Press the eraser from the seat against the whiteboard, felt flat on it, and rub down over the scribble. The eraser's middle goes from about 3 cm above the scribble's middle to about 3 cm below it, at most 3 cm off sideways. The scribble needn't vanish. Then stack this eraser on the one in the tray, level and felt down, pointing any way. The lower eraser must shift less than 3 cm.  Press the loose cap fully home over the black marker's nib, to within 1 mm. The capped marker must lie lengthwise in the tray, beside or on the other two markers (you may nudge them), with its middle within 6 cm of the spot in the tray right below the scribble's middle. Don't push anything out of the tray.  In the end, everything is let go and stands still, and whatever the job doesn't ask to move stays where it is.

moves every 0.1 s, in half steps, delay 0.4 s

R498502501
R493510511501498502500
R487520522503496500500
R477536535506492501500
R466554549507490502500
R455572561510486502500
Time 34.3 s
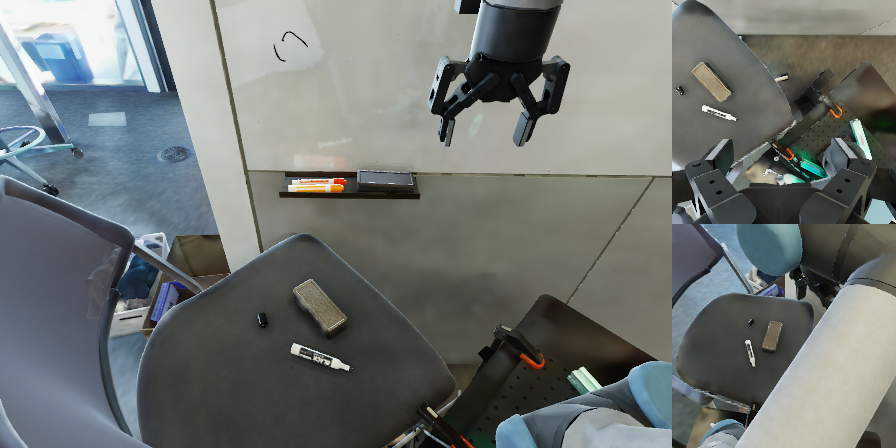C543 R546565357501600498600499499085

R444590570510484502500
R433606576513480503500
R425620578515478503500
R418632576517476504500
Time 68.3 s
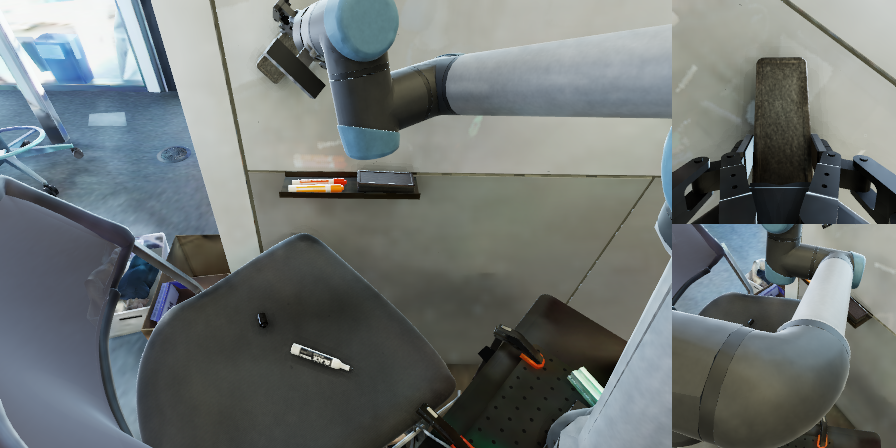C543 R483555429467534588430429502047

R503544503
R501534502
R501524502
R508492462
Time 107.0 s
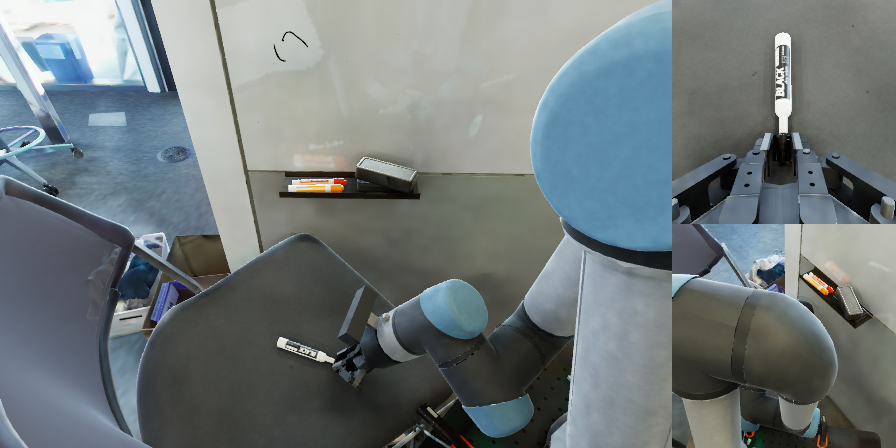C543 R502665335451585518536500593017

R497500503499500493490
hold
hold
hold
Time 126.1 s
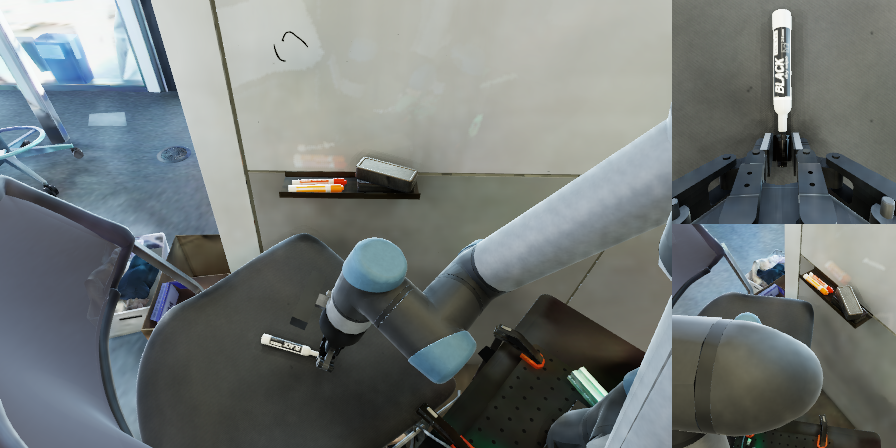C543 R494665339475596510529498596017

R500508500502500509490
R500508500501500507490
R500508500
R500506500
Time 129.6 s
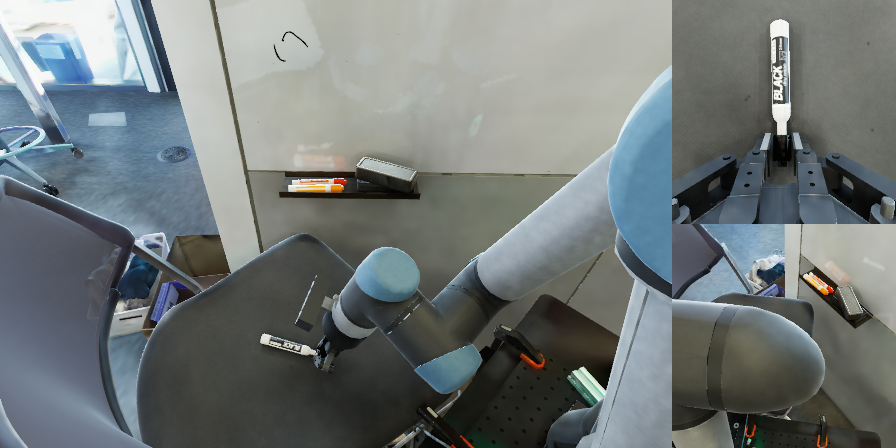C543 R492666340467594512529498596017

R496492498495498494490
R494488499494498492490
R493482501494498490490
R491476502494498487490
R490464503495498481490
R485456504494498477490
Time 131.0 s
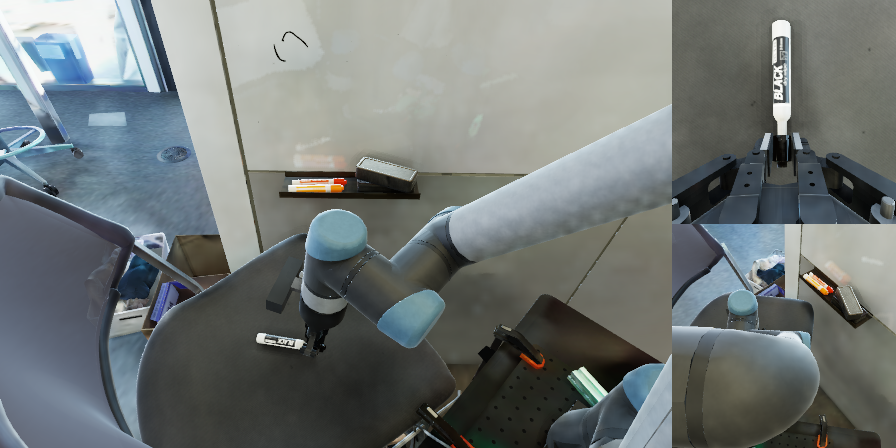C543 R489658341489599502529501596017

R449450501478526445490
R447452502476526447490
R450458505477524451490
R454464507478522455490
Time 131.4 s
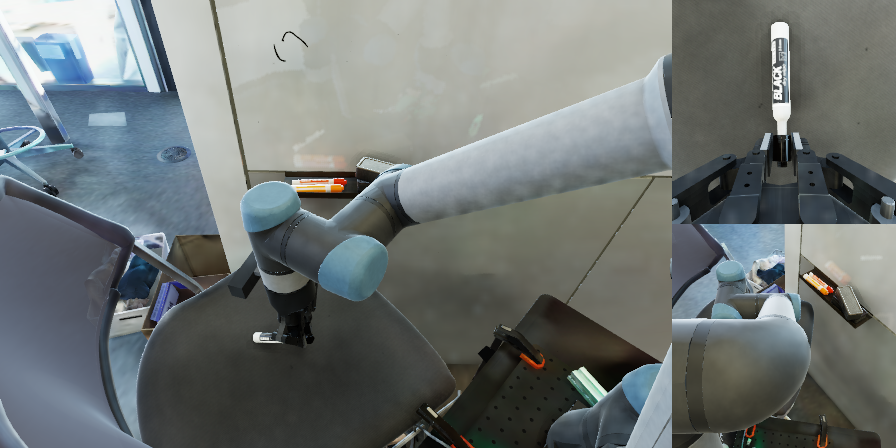C543 R484651341512599494537501593017

R458470509480520460490
R461474509481518464490
R464478509482516469490
R466482510483516473490
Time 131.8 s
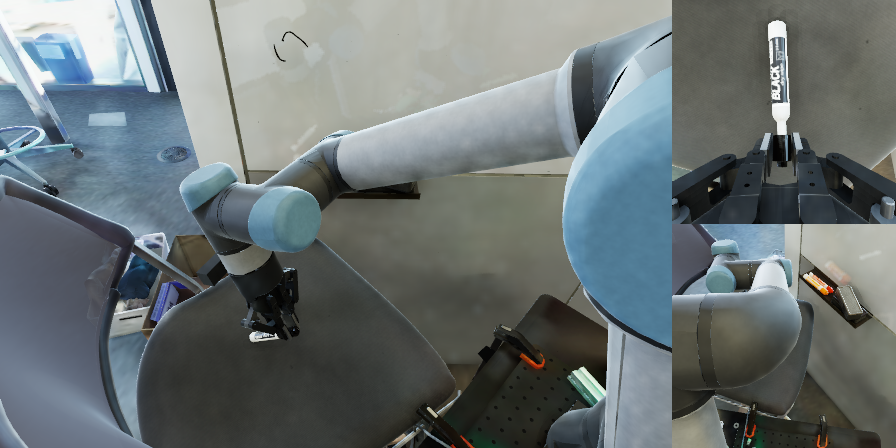C543 R478646341532593482547501588017

R471484509485514476490
R478488508487512482490
R479490509489510483490
R482492510490508485490
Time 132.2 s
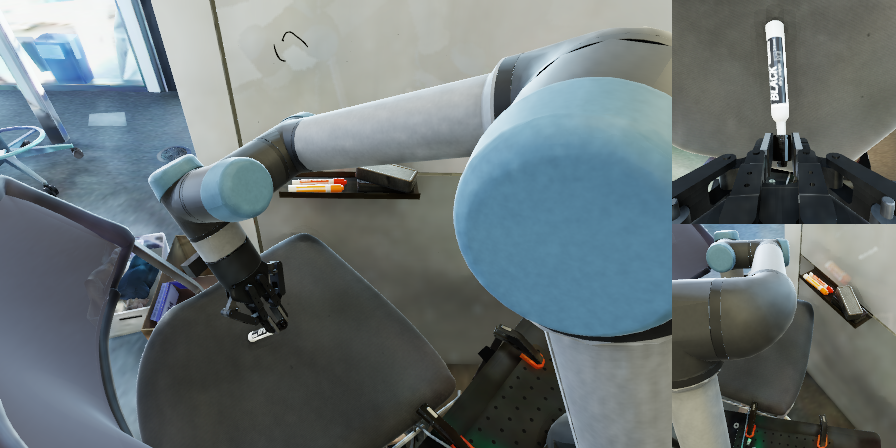C543 R474643342544585472554500584017

R482492510491508486490
R482492510491508486490
R484494508493508488490
R485494510493508488490
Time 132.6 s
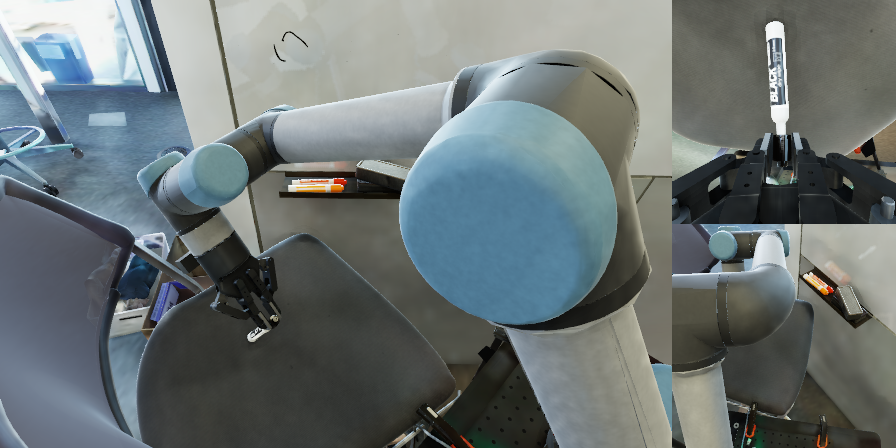C543 R471642343550579464558500581017

R486494509494506490490
R488494507494506490490
R490494506495504494490
R491496505495504494490
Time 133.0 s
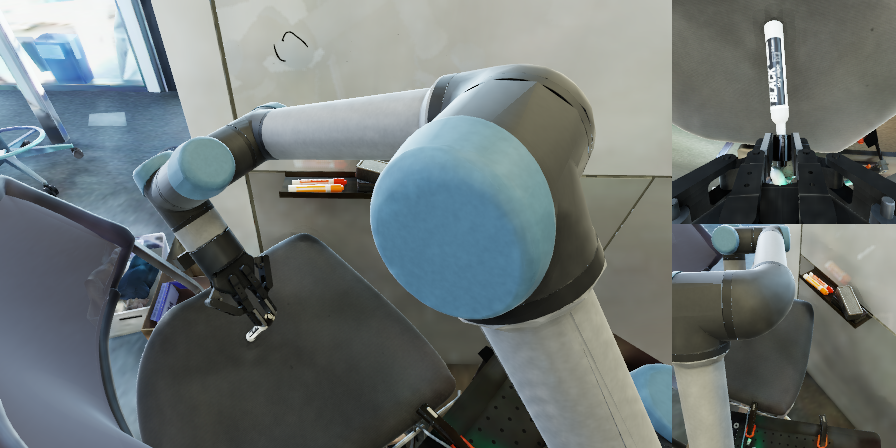C543 R469642344553575460561500580017

R491496505495504494490
R491496505495504494490
R492496506495504494490
R492496506495504494490
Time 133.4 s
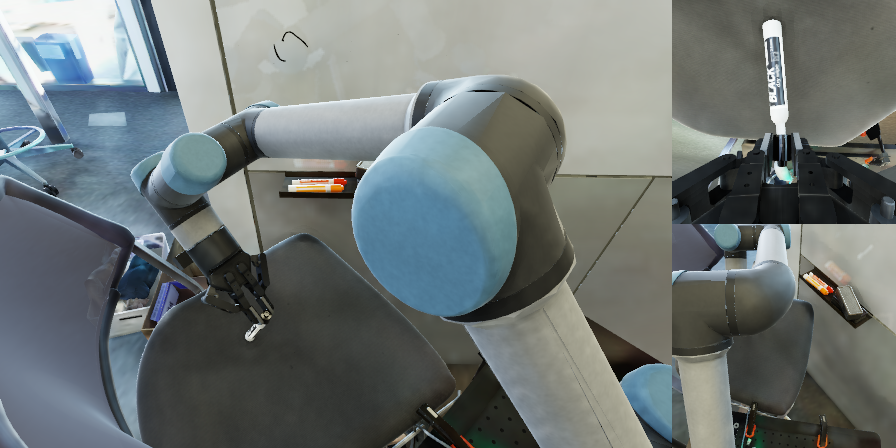C543 R468641345555571456563500578017

R492496506498504494490
R492498506498504494490
R491498505498504494490
R491498505496504495490
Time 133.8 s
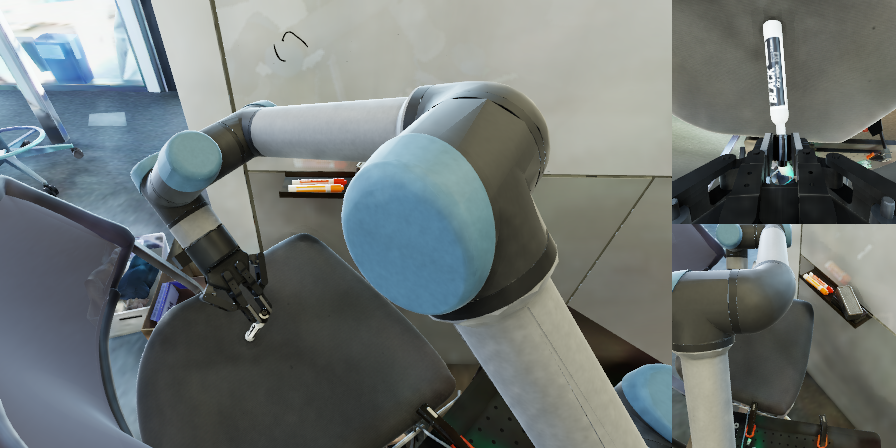C543 R467641345556569454564500577017

R491498505495504494490
R491498505495502494490
R492498506496502495490
R494498505
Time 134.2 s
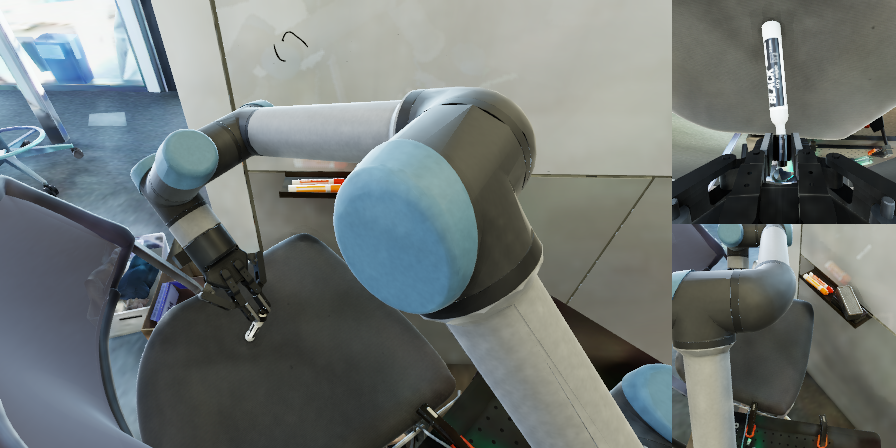C543 R466641346556567452565500576017

R495498504
R497498503
hold
hold
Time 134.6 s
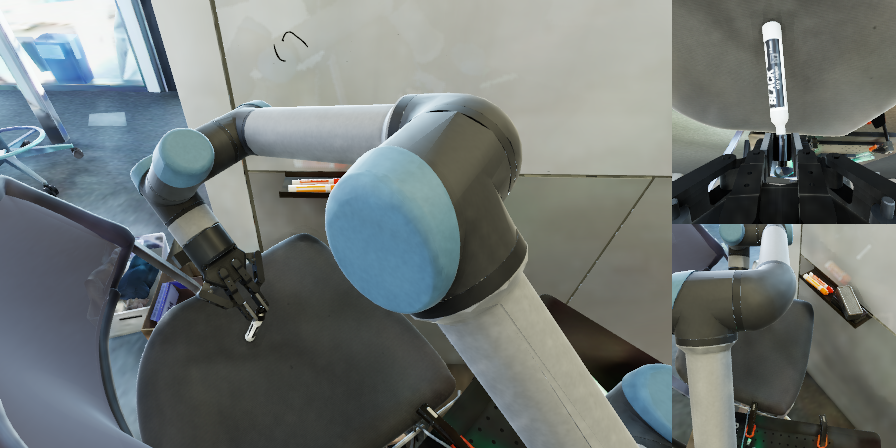C543 R466641346557565450566500575017

hold
hold
hold
hold
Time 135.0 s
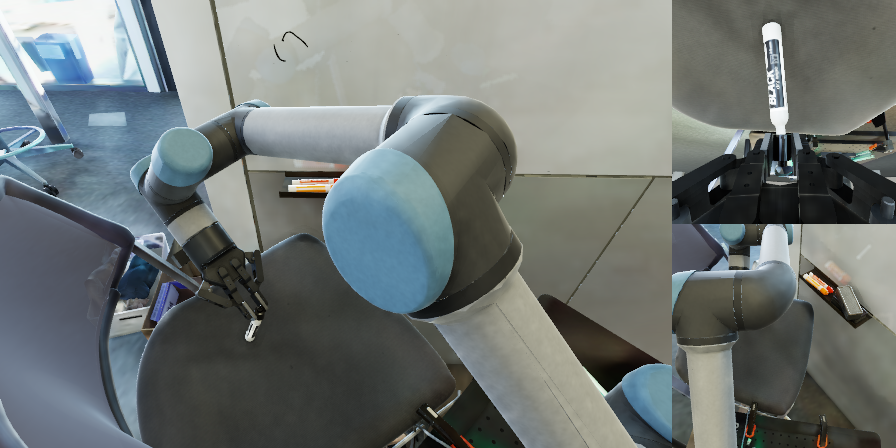C543 R465641347558564449566500575017

R499498498500504500490
R497498500500506500490
R496498501498510501490
R493498501498510501490
R491498502498512501490
R491496502498512501490
R491496502498512501490
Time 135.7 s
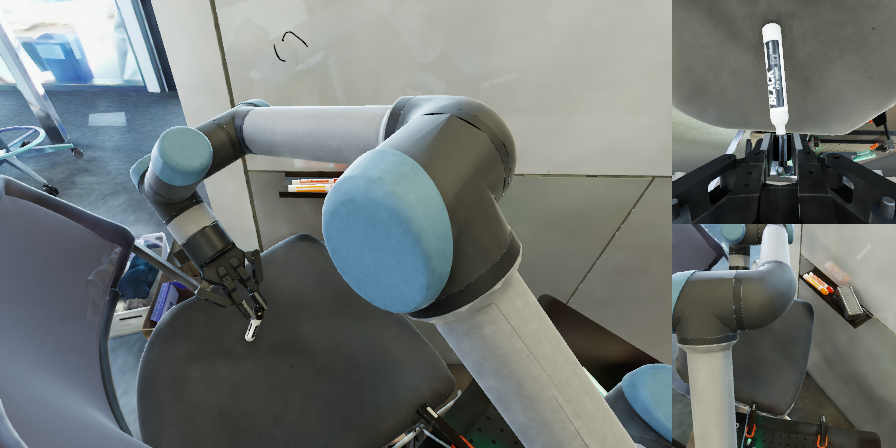C543 R465641347557564449567500574017

R494498502498510501490
R494498502498510501490
R494498502498510501490
R493498501498510501490
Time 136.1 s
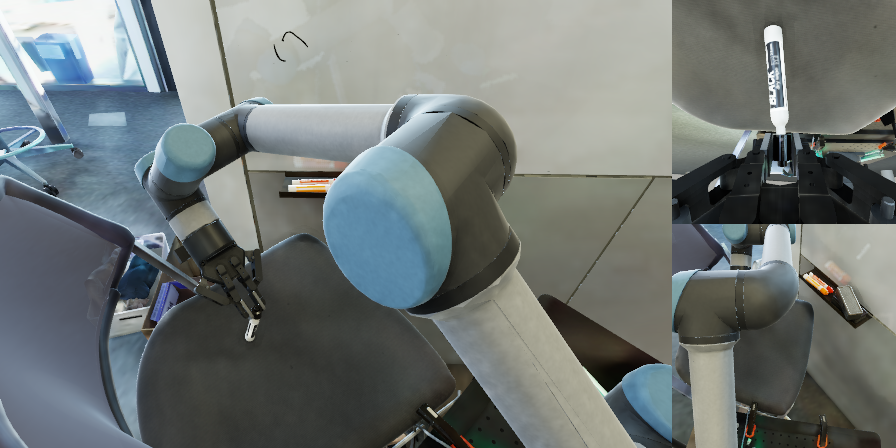C543 R464641347554564446570501571017

R491498502497510503490
R493498501498508501490
R494498502498510501490
R494498502498510501490
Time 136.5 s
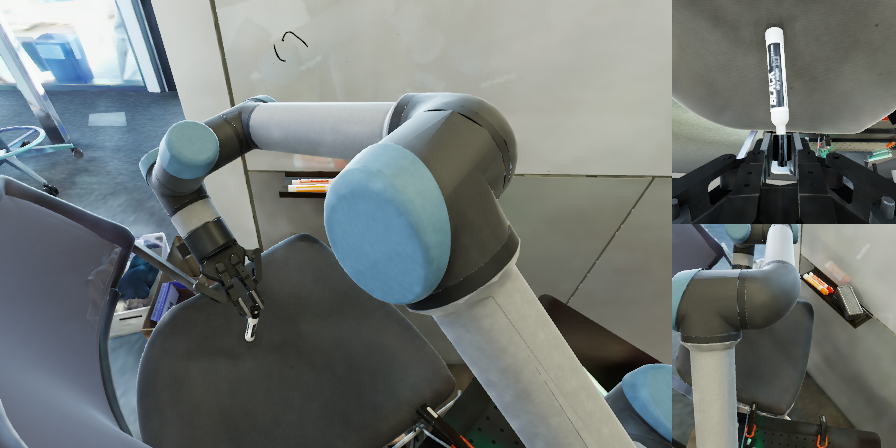C543 R463640347551564442574502567017

R494500502498510501490
R493500501498510501490
R493500501498510501490
R494502502498508501490
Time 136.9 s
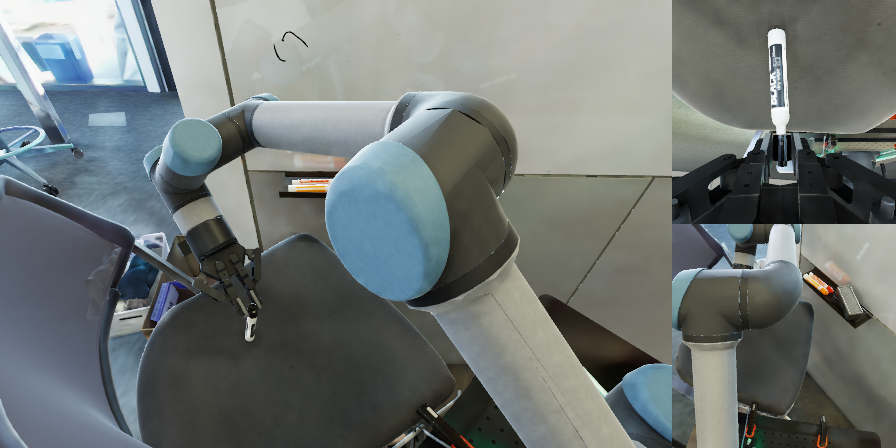C543 R462640347549564440576503565017

R496504501498506501490
R498506501
R498508501
R500510500
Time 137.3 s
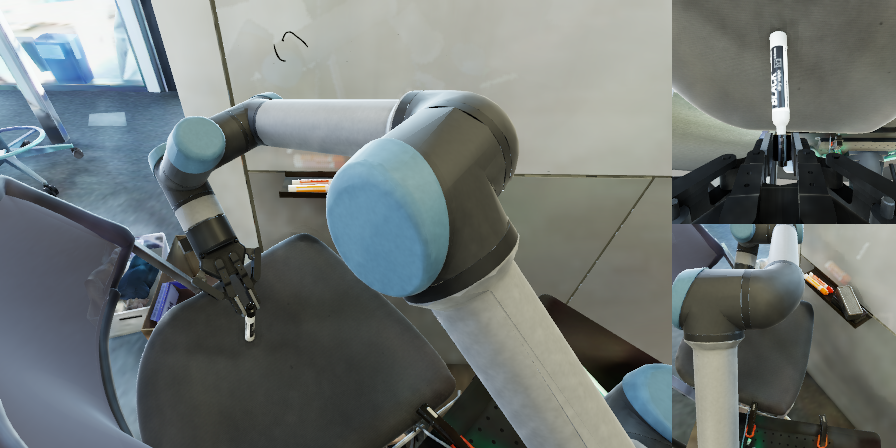C543 R461640348546564438579503562017

R500510500
R500510500
R502508499
R502508499
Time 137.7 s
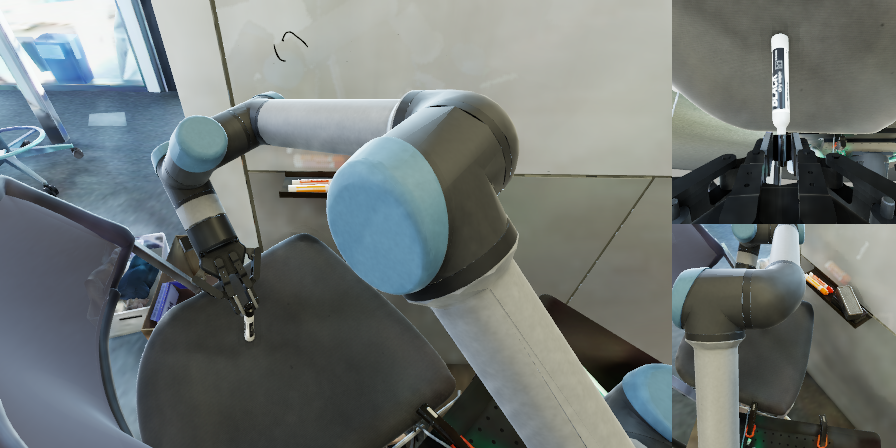C543 R461641348544564437580504560017

R502508499
R502508499
R500508500
R500508500
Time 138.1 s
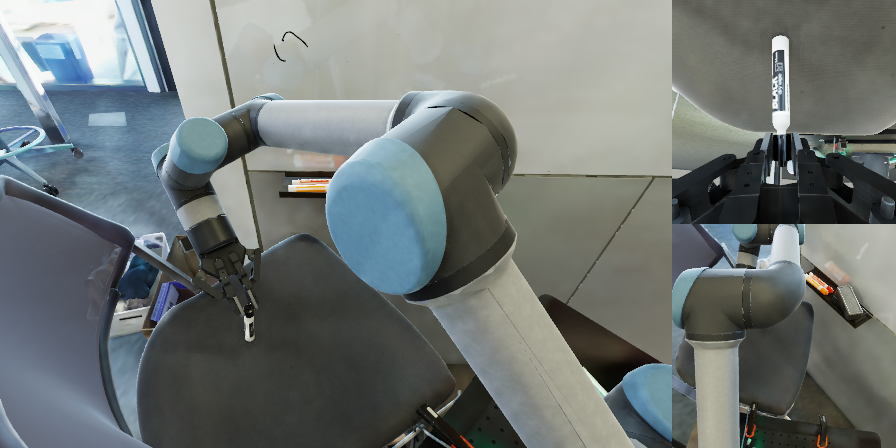C543 R461641348544564437580504560017

R500506500
R500506500
R500506500
R500500500
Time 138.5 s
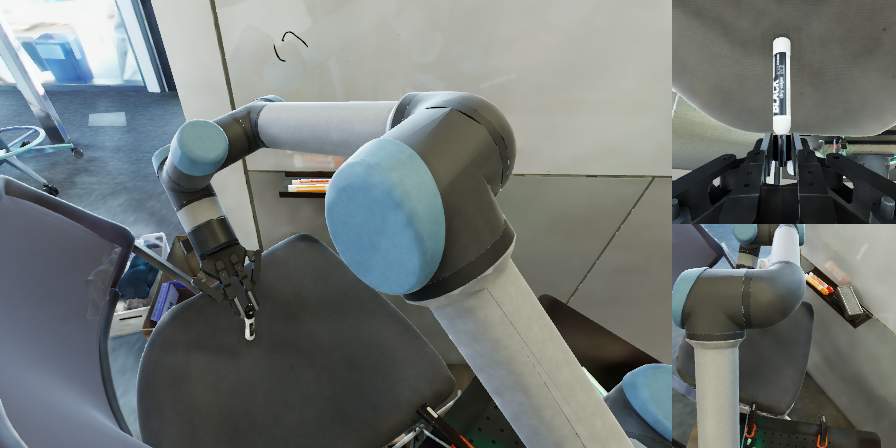C543 R461642348544564437580504560017

hold
R500498500
R500496500
R500494500
R500492500
R500490500
R500492500
R500486500
R502480499
R504462505505496503490
R507446512508492506490
R514424530517482514490
R521406547527474519490
R531390568533466524490
R539380585540462529490
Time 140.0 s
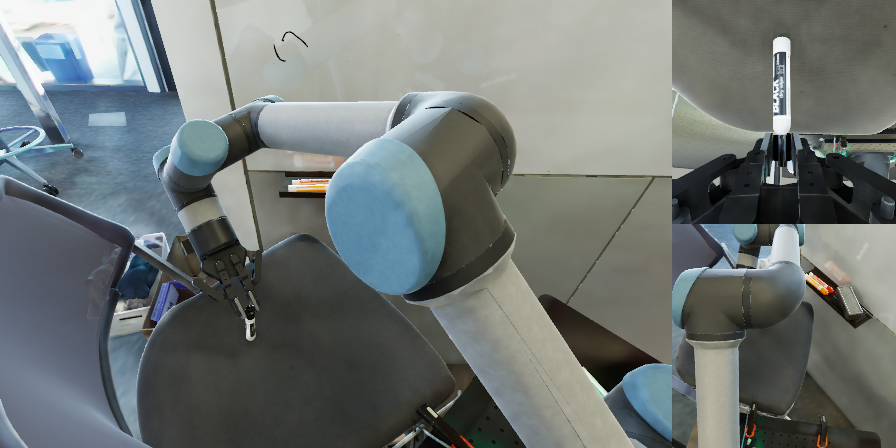C543 R461641348544563437580504560017

R548374598541458531490
R552370610544456534490
R542398585535466526490
R543398589535466526490
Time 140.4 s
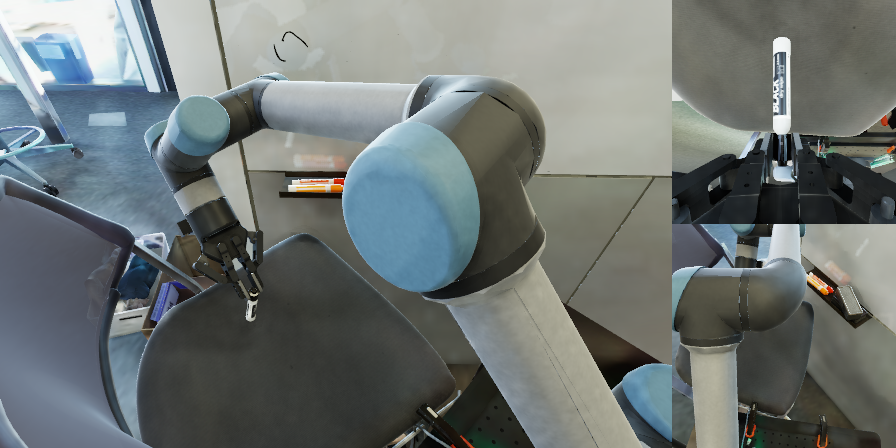C543 R464632353545572447574503567017

R546396592535466526490
R549392602539462528490
R552386610541458531490
R549394602543458529490
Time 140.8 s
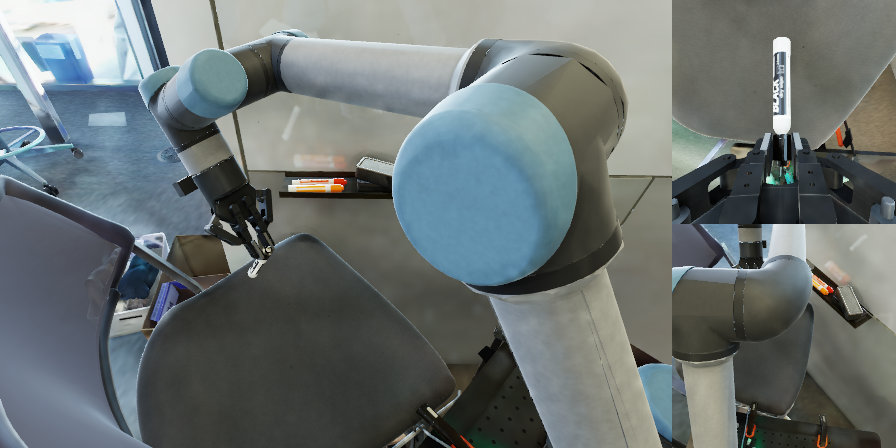C543 R469618366542585469560499580017

R546402592540460529490
R534426566531470521490
R523448540520480515490
R514466523512490508490
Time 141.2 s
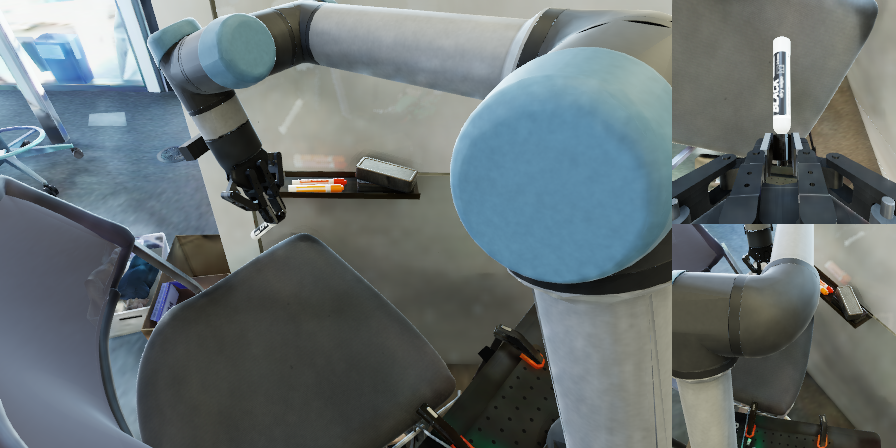C543 R474608377536592486549494587017

R508478509507494505490
R505484503
R503486500
R503488500
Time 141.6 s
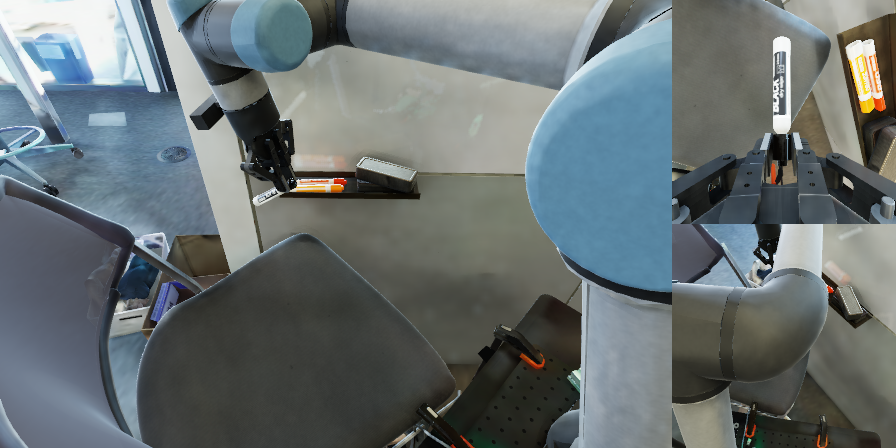C543 R478600386527596503538486591017

R502492499
R502496499
hold
hold
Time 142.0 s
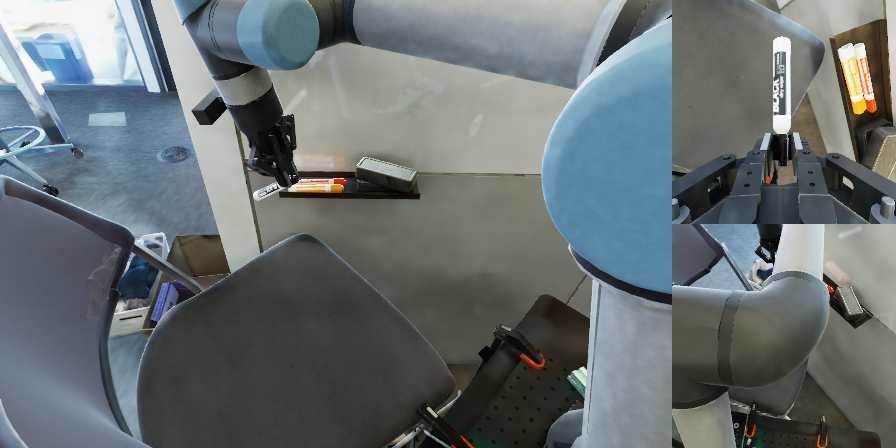C543 R479598386526596505537485592017

hold
hold
R500504503
R499512511500498503490
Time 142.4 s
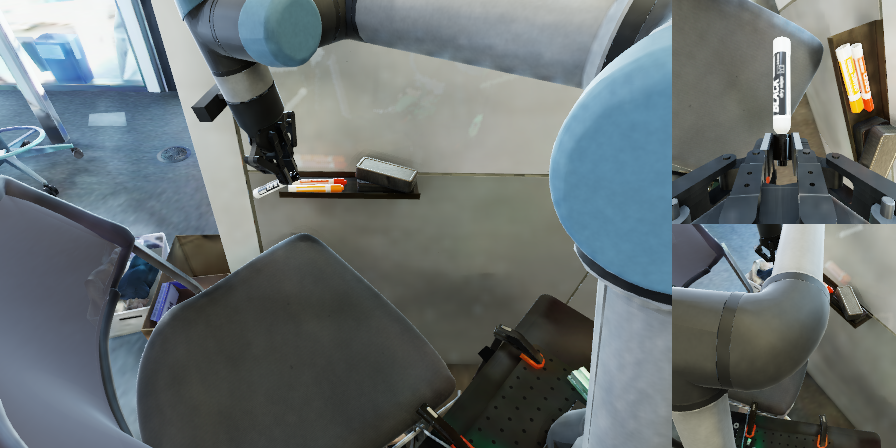C543 R479597386526596506537485592017

R496522524502496506490
R495534541505492512490
R496546558508488519490
R498556572510484525490
R502560584513480528490
R507564593518476531490
R514564598523472533490
R522562601527470532490
